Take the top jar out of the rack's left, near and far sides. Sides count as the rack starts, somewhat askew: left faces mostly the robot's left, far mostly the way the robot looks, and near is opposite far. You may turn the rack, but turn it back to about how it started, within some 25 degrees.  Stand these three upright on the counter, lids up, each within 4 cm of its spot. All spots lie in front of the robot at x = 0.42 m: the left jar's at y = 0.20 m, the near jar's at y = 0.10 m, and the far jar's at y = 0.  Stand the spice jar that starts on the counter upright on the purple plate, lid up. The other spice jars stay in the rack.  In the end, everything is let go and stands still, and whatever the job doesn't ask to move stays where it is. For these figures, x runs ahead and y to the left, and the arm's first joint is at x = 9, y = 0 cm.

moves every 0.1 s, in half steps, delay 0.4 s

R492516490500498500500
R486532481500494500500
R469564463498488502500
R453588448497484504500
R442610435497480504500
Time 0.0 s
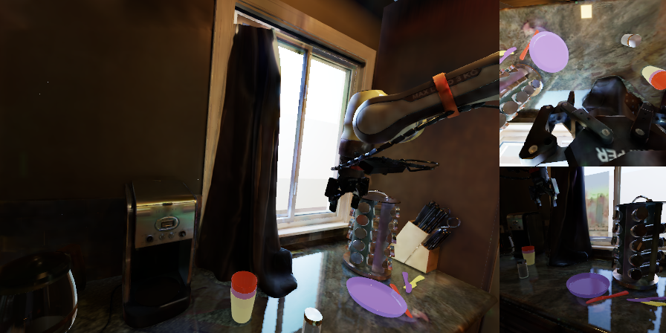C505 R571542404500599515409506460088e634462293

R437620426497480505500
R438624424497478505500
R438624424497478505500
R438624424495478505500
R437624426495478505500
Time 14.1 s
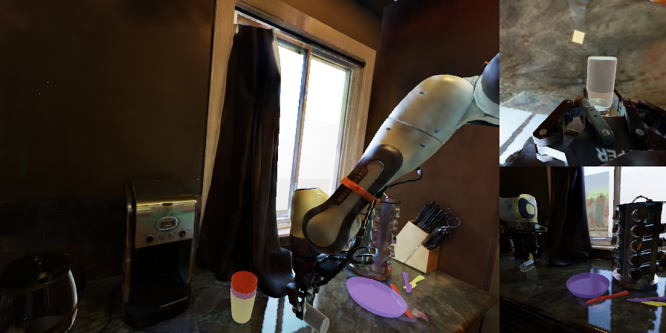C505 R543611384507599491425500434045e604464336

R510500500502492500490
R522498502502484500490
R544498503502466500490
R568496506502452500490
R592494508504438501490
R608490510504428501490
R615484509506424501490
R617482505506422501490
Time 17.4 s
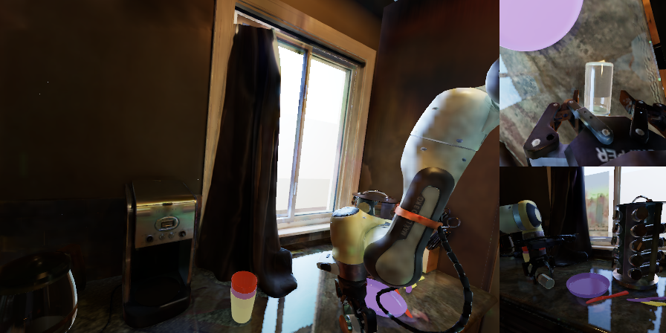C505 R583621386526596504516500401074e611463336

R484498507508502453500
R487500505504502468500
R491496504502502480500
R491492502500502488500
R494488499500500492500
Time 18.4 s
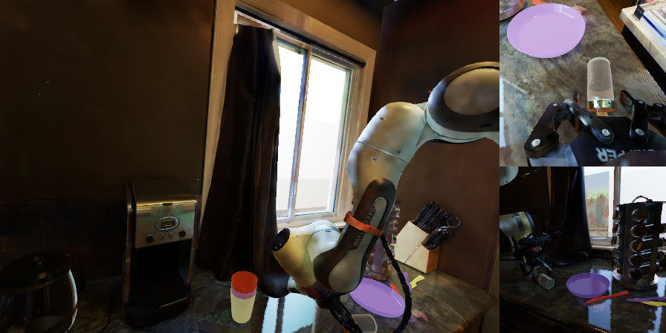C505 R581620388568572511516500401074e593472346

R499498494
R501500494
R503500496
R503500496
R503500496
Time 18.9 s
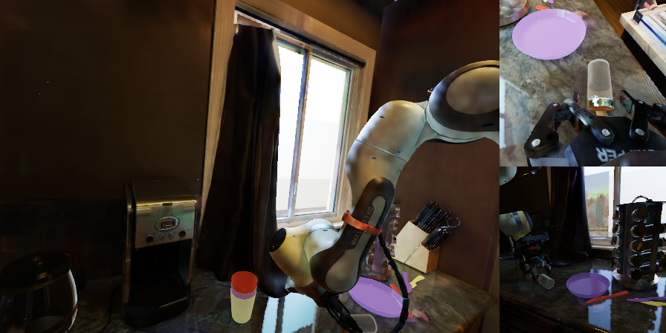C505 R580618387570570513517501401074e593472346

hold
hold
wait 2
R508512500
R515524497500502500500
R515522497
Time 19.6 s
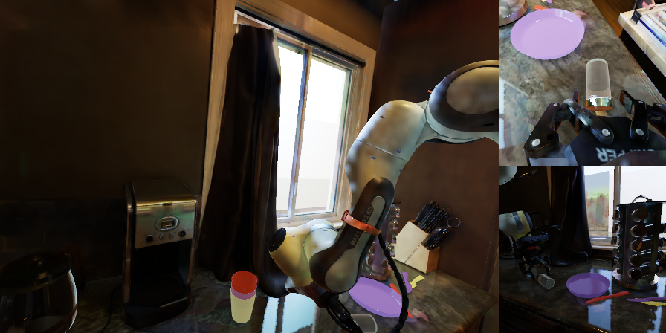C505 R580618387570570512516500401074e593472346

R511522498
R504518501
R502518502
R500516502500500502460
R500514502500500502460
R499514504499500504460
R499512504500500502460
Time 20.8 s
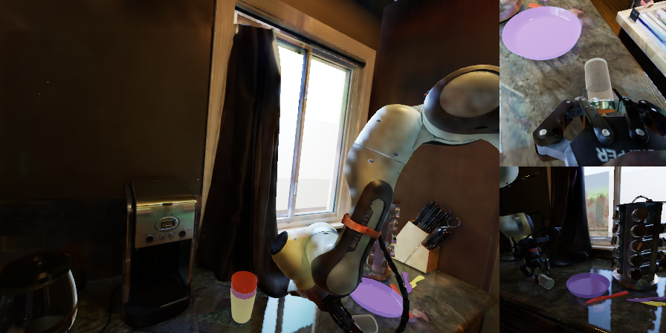C505 R582620386570570510514500401045e592473347

R507392504498498518490
R513382498495498524490
R518384491494498527490
R517414485496498520490
R514444480496498511490
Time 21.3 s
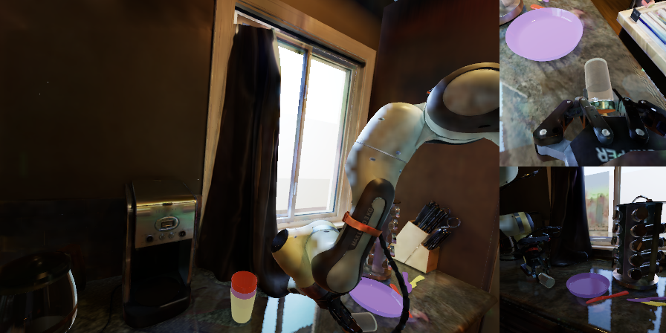C505 R582618387569571510514501401045e594472345

R511468478497498505490
R504484478495498503490
R502488482495498503490
R499488484
R498486487
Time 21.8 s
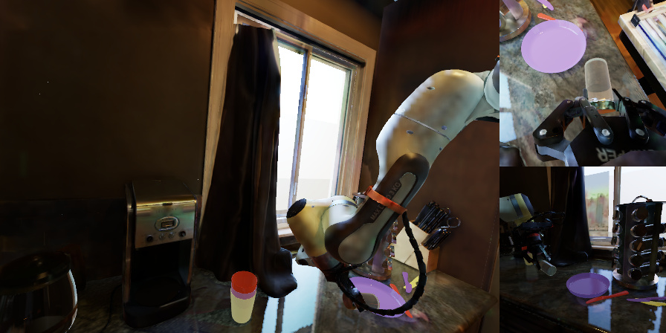C505 R583604389561579510514502401045e606463333

R499486494
R501488496
R502494498
R504498499
hold
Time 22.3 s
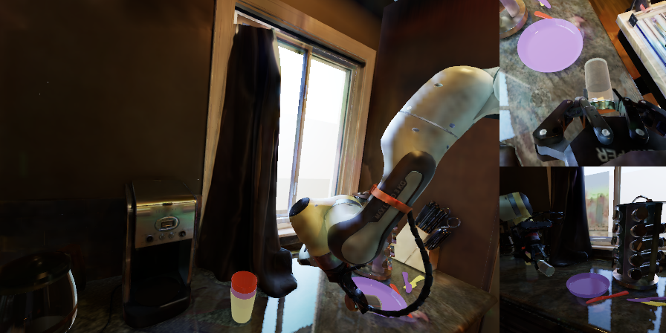C505 R583603387560580509515501401045e607462331

hold
hold
hold
hold
R505500507497502504490
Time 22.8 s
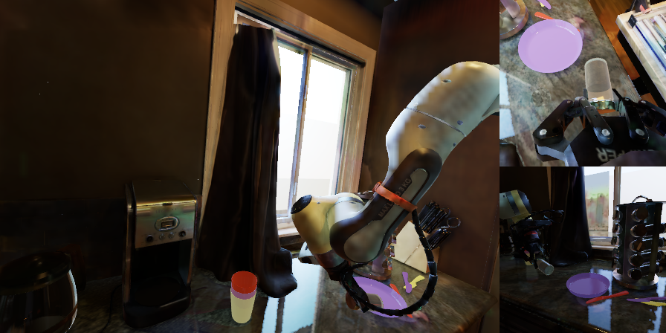C505 R584602387559580510515501401045e609462329

R510500512498504510490
R522500525495508525490
R529498537496510540490
R545492550495512554490
R556488554498514563490
R562484555500514569490
R560484555502516572490
R558484555504516572490
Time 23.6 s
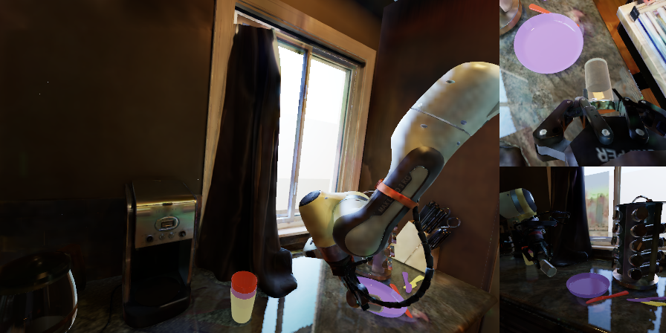C505 R586603390550586504511498401045e612461328

R554486554506514571490
R554486558507514569490
R553488560509514569490
R551488563509516567490
R550488567511516566490
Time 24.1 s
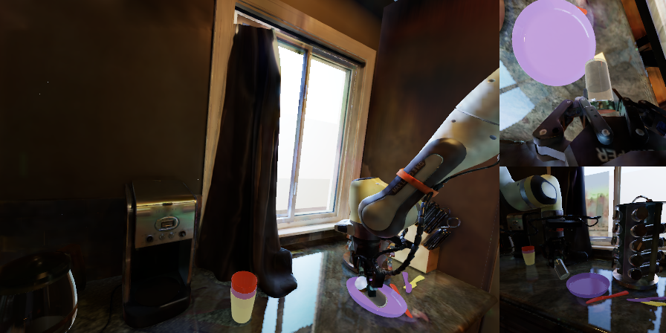C505 R597601401509600497500497400045e625459321

R551490573512514562490
R552492576511512559490
R552508574510510553490
R553522572507510544490
R547554560504506529490
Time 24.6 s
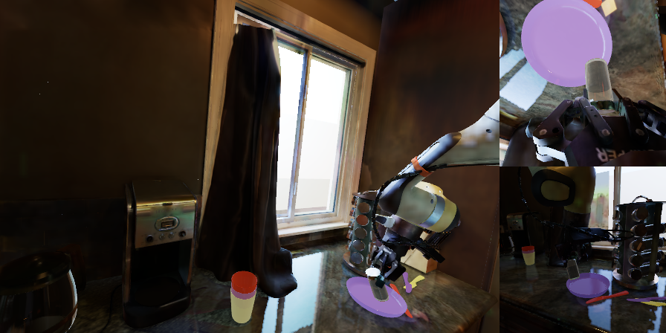C505 R608599410463593503489499401045e632460322

R542580547503504517490
R532586533
R526584522
R519560516495496495490
R516536513497498495490
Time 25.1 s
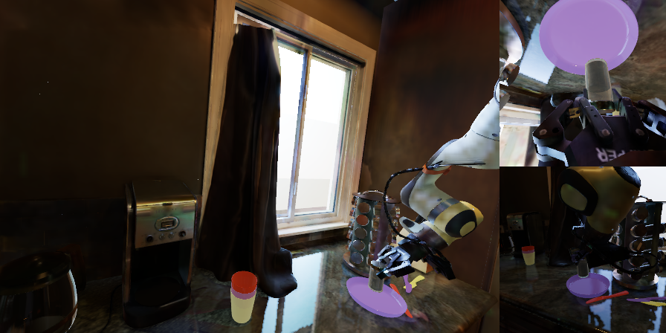C505 R614598419432572514480501402045e629462336

R516518513
R518508514
R518504510
R516504509
R515506507
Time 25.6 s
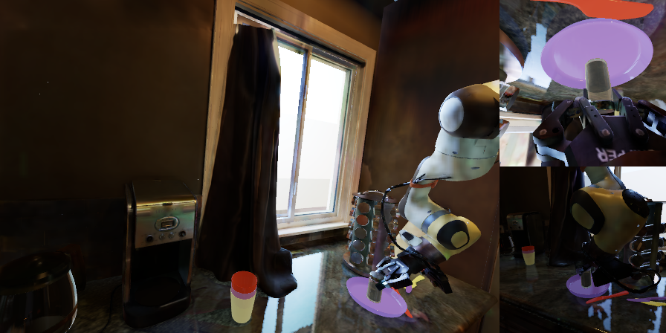C505 R615609421431571513481500402045e620468351

R510506502
R506506501
R502504498
R502504498
R503504496
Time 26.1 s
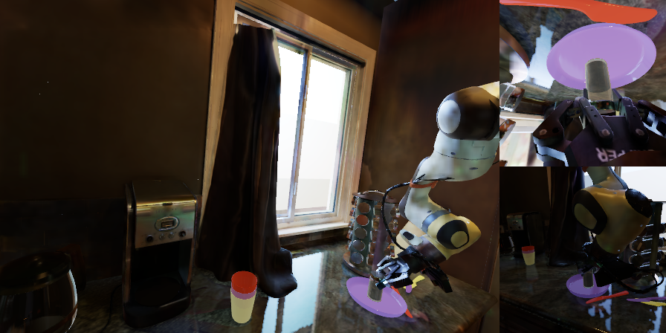C505 R617609423432571514480501402045e620469352

R503504496
R503504496
R503504496
R503504496
R501504496
R501504496
R501504496
R501504496
R501502496498498498530
R501502496498498498530
R501502496498498498530
R498500498498498500521
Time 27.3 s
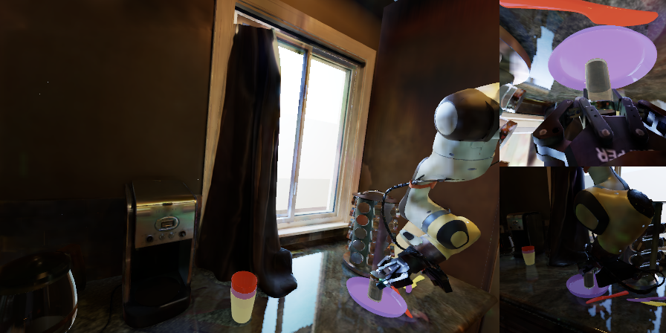C505 R617609423431571514480500402045e620469353

R506468499500498500513
R516438499
R538394504502504502500
R551356508503510507500
R572336519506520511500
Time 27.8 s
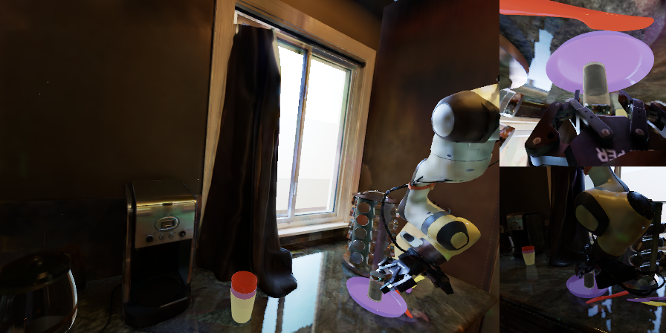C505 R618611422432572513481499402072e620469352

R585330525509526516500
R598338532510532520500
R604346531509536524500
R607354534507536524500
R607360534506534522500
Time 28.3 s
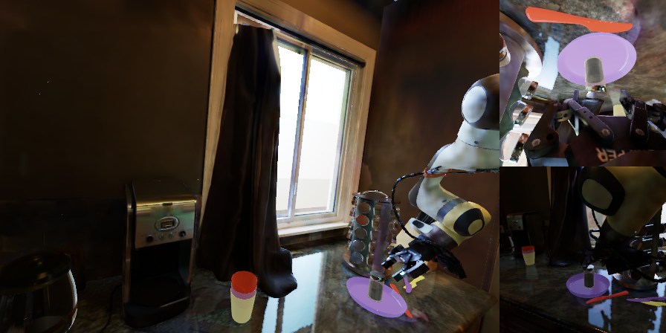C505 R628596423434574513479499402074e627464342

R607364538506534520500
R608366542505534517500
R582384561504532513500
R555400582502532509500
R514414595505522513500
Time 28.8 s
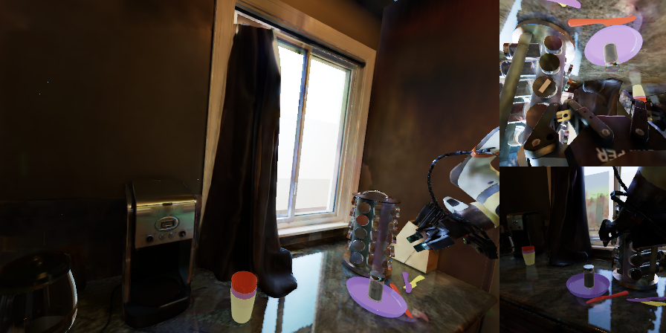C505 R650572430432566533458501409074e637461328

R489422598507514518500
R483450574505508513500
R486472548502504511500
R493484527501502506500
R495484515501502506500
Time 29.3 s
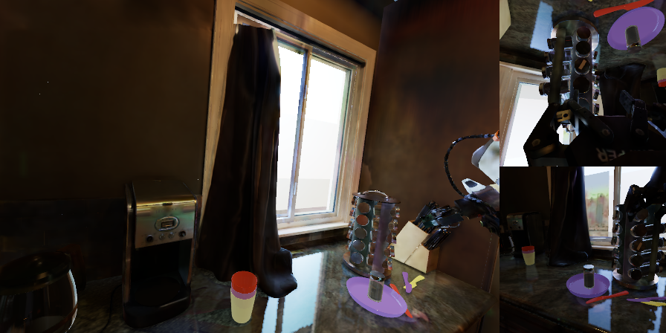C505 R663554441436560547442502418074e639461326

R496480511501502506500
R496478511503502507500
R496482509501502506500
R499488506
R500496502
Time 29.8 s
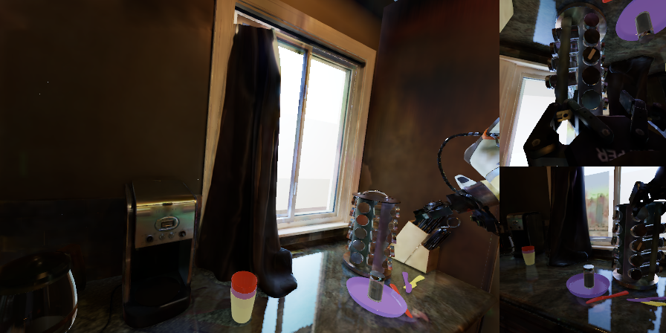C505 R662552447435559548441501419074e637462331

hold
hold
hold
hold
hold
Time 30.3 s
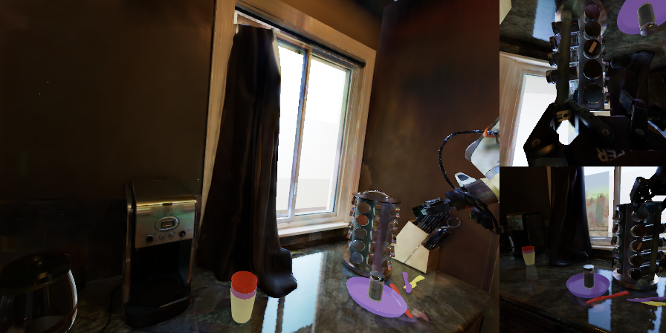C505 R661549448434556549440500420074e637462331

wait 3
R483506515505502505500
R465514532507502507500
R449522543509502508500
R440534545507502505500
R443536540
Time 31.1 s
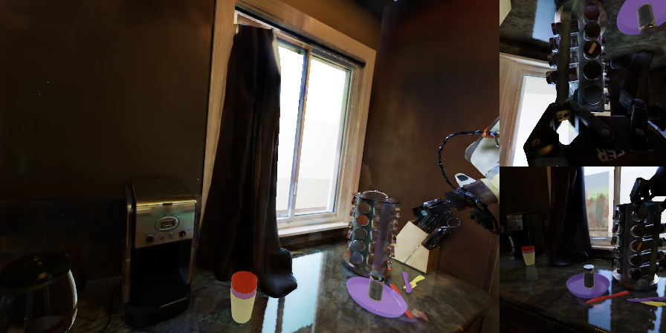C505 R661549449434556550440499420074e636462332

R451534533
R472524519
R488516510
R500508502505502495500
R504506501505502495500
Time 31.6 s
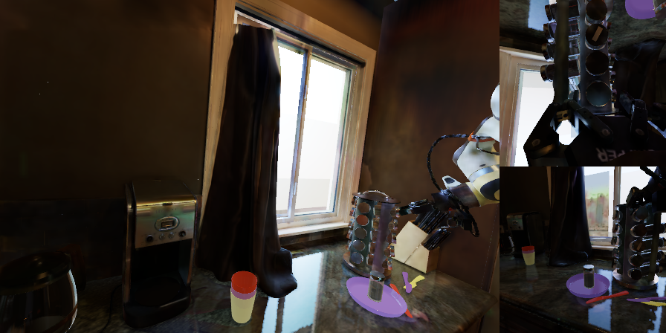C505 R652551457431550552439498421074e634463337

R504506499505502495460
R504506499503502495460
R500506498503502496460
R496504497502500498460
R495500495502500500460
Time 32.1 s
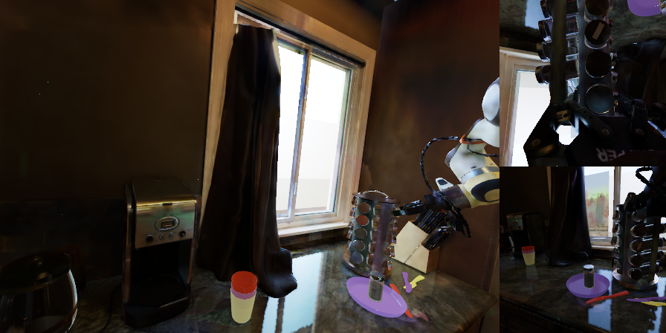C505 R649553459431550552439498421073e632464339

R496498497500500500460
R504498491505500505460
R513498484508500512460
R523498476511500516490
R533498468513498519490
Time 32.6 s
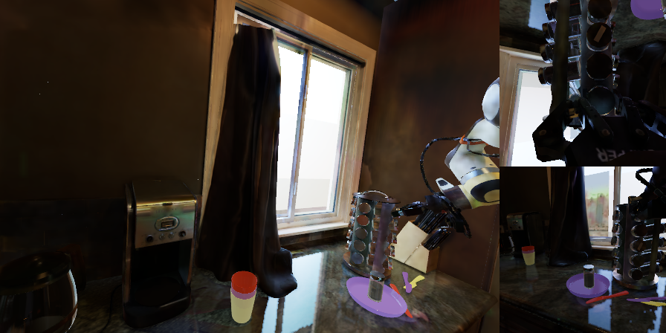C505 R650554459432551553438500421046e632464339

R547500458509498516490
R558500455506496511490
R567500452503496507490
R569498449501496504490
R568498448
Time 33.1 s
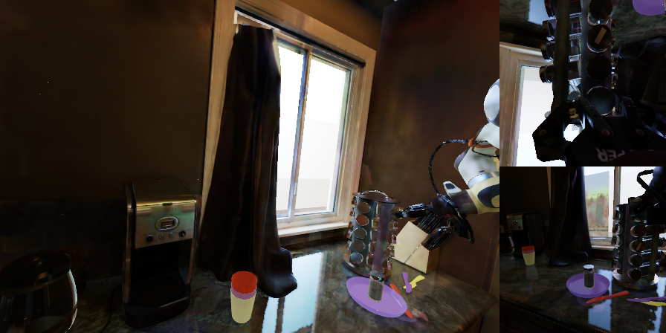C505 R652554456430543557437501422046e633464339

R564498448498494502490
R543498460498492502490
R526498475496492501490
R511498486496490501490
R504498493494490501490
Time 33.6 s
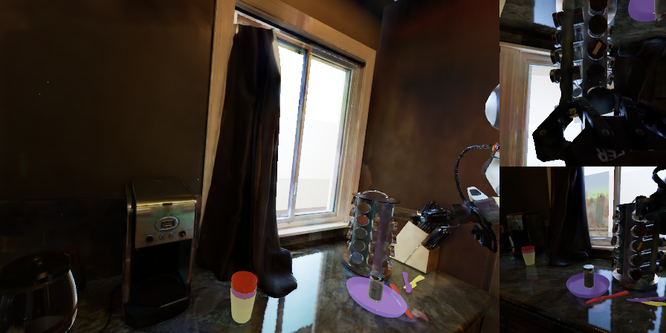C505 R664554448430539560435501424046e636464340

R504498493496490499490
R504498493496490499490
R505496495496492499490
R505498497496496501490
hold
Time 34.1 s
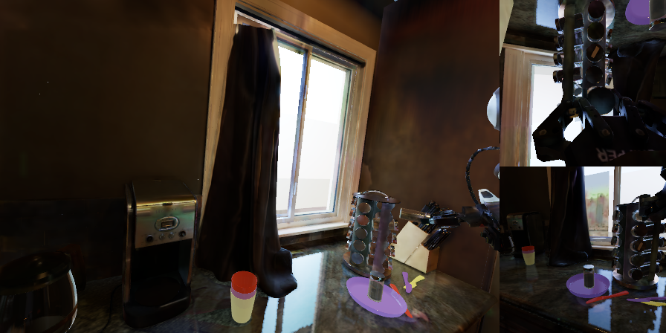C505 R668554444430538560435501424046e637465340

hold
hold
R498498500
R498496500
R500496500
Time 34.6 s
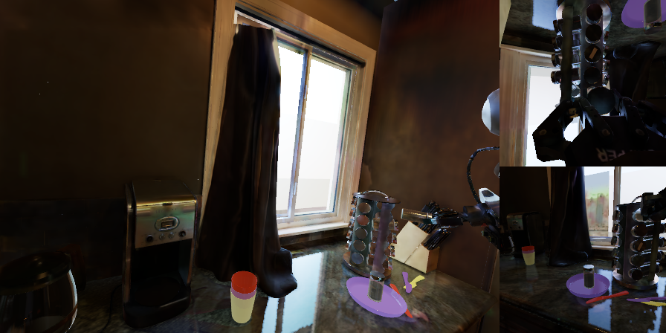C505 R669554444428539557438501421046e637465343

R500496500
R500496500
hold
hold
hold
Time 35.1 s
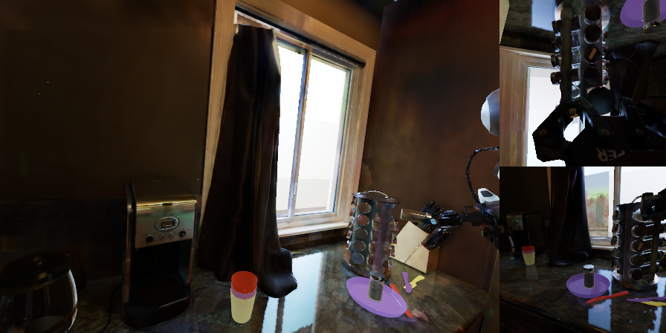C505 R668554444428540556438499421046e637466343

hold
hold
hold
hold
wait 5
R496500481495504493490
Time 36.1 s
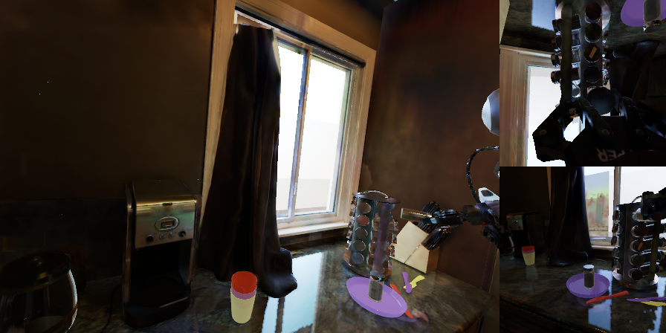C505 R668553444428539557438499421046e637465341

R491496464489510485490
R482492439480518478490
R473478443486518481490
R458464424484524478490
R435472409478532475490
R415484393471540470490
R381502390469546469490
R361522390467552469490
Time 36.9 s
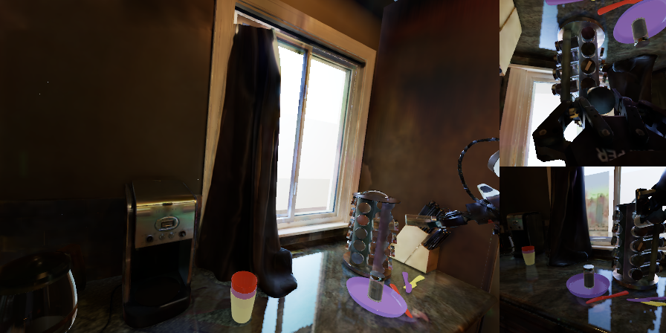C505 R670555438438556555433498426046e638462324

R350548394463554472490
R349566396458558475490
R357574398455560479490
R367574402453560480490
R372568405452560484490
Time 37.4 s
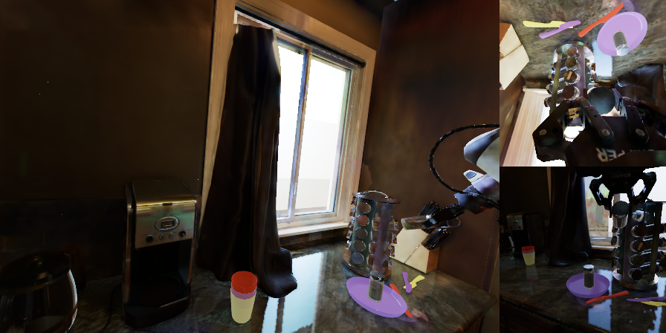C505 R652552423465578552416499446046e632464287

R370564405449560490490
R368558406448560494490
R365556410447560498490e455506509
R360550415446558503490
R347546420445558509490
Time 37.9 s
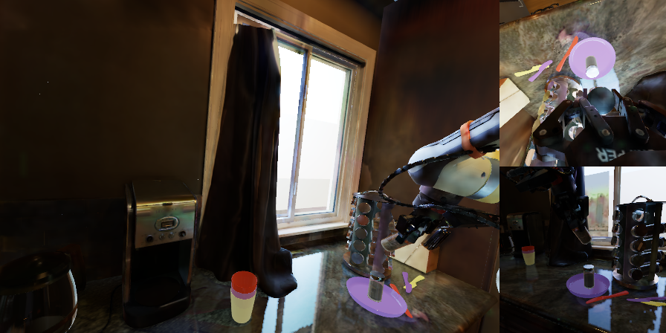C505 R622563406493594534402500479046e610471272

R336548422445558518490
R329550425442558523490
R329562427443556529490
R331572427443552531490
R357598439451540531490
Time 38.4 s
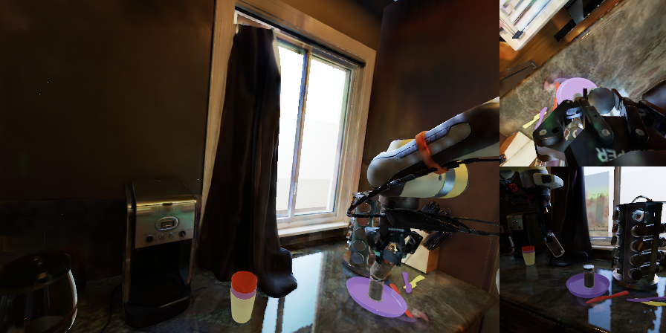C505 R598574389505600506402504517046e602474271

R384620450458528528490
R415624469469518524490e536444697
R435622477474512519490e543456704
R453600482480508518490
R462582486483506515490
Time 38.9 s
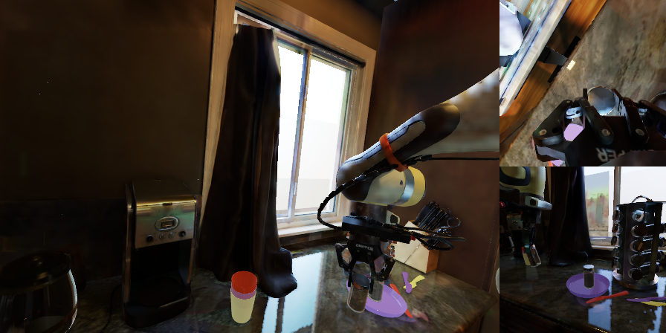C505 R573587376493598480411503546046e602467285

R471552490487504512490
R477530491490502508490
R481514492493500507490
R483504494495500505490
R485504493495500503490
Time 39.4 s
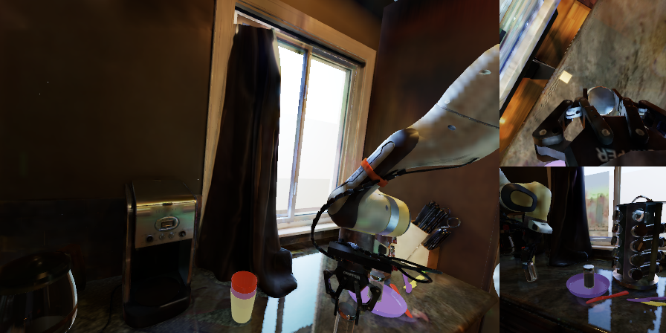C505 R566605374485595472414501551046e606461310

R485504491495500503490
R487504493495500503490
R489504494
R493504495
R497504493
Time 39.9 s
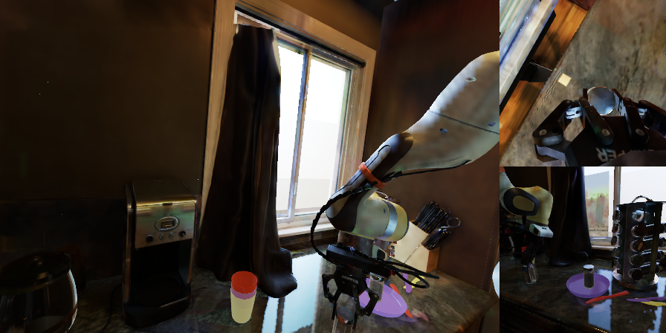C505 R565607374483594471414501551046e607460315

R501504494
R503504495
R505504495
R505504495
R505504495498500500529
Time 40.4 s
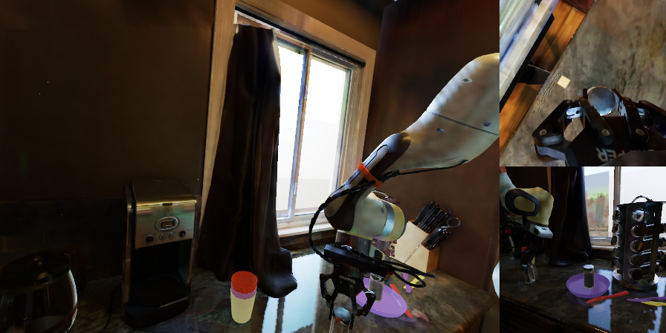C505 R563607373482593469414500551045e608460317

R505504495498500500529
R505504495498500500529
R507504497500500500521
R509472506502500498512
R514442513
R523396527502504498500
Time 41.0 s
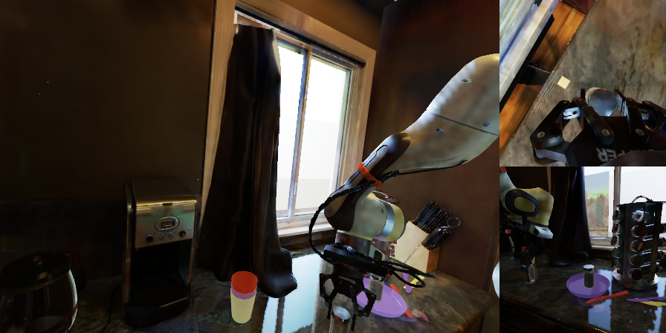C505 R563607373481593468414500551058e608460318

R527356538505506497500
R543342562509518496500
R556342577514528493500
R569354585515540489494
R578366591513546488494
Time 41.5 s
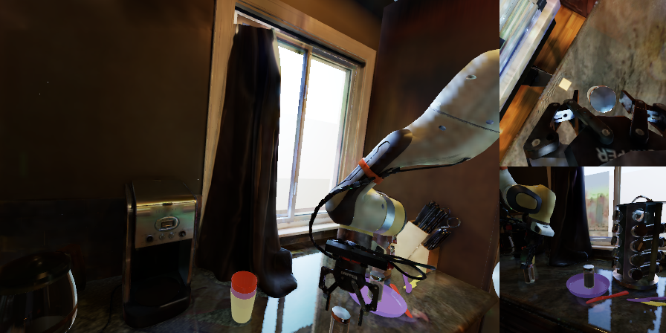C505 R565602374481592467415501553075e607460313

R581372594511550488494
R581376596508552489500
R576376597508552489495e491502502
R574376597506552489500e496498518
R572376598504550489500
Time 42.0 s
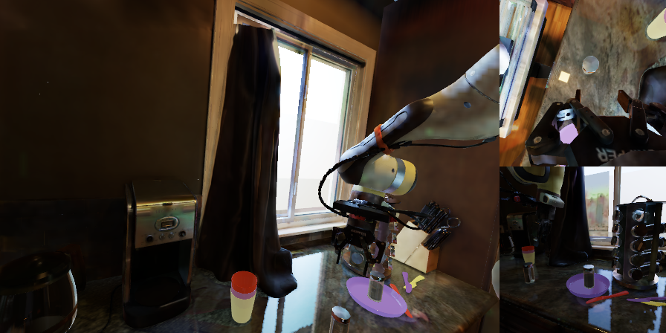C505 R576578391480596479429501570068e603463297

R570376598502550488500
R567380601502550490495
R567382603500552490495
R570388608498550491495
R571394612498550491500
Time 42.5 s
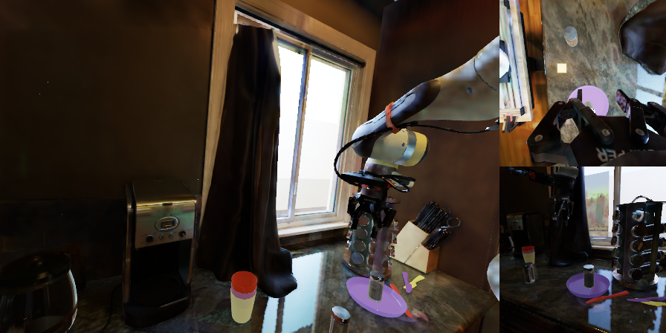C505 R593558411483598493457500590063e602463299

R572408620495546493500
R575418625495546495500
R576432631495542497500
R579442636494540499500
R580454641494538501500
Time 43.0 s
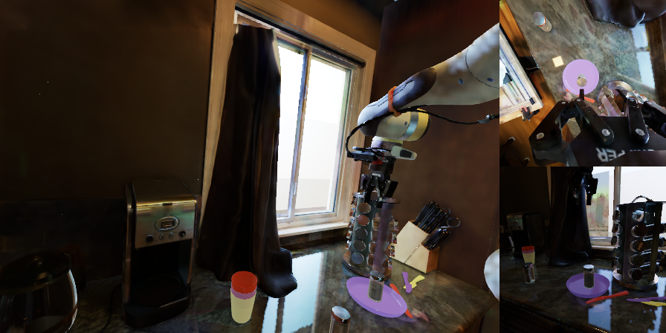C505 R609538431492600501490498599057e605461310

R581464643493538503500
R576484640493534505500
R569500634495532507500
R544532605494522509500e581568622
R520556575494514509500
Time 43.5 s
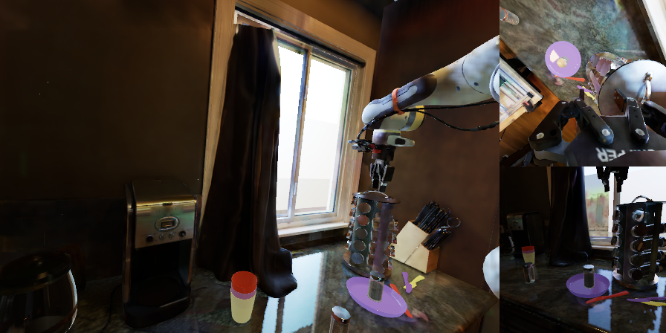C505 R628529454502600502518497598057e621461331

R500558541495506507500
R488544520
R484516511
R482496507
R500500500500500500500
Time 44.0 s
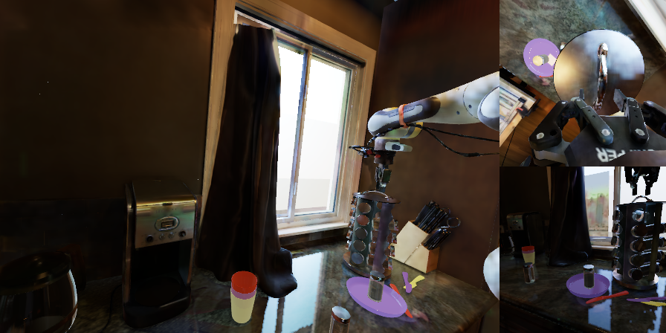C505 R643535473500600500535500594057e640470352

R500500500
hold
hold
R496500501
R494500501
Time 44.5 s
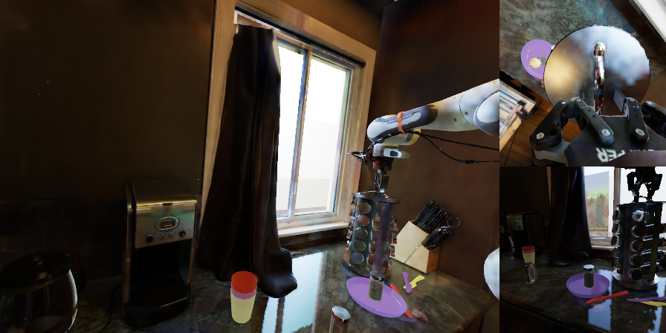C505 R644540475500600499537501593057e642473355

R494500501
R494500501
R485492501
R477484502502494500500
R467484503502494500500
R463484503
R471484502
R484486501
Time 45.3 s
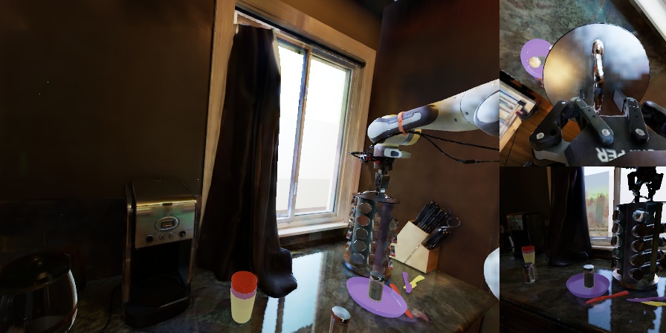C505 R644540475500600499537501593057e642473355

R494486501
R498486500
R498486500
R498486500
R498488500
